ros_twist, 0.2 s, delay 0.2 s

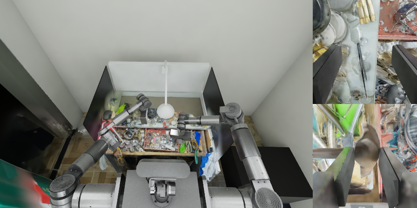R 481 -165 1, 21 -12 -97, 18 98 -8, 20. L 603 120 74, 3 -7 -100, -100 0 -3, 41. Camera -96 13 1143, 63 2 -77, 3 -100 0

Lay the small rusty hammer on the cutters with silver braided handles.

right_twist: {linear: {x: 0.031, y: -0.024, z: -0.085}, angular: {x: -0.03, y: 0.02, z: 0.03}}
right_gripper: {position: 0.000}
left_twist: {linear: {x: 0.000, y: 0.000, z: 0.000}, angular: {x: 0.00, y: 0.00, z: 0.00}}
left_gripper: {position: 0.040}
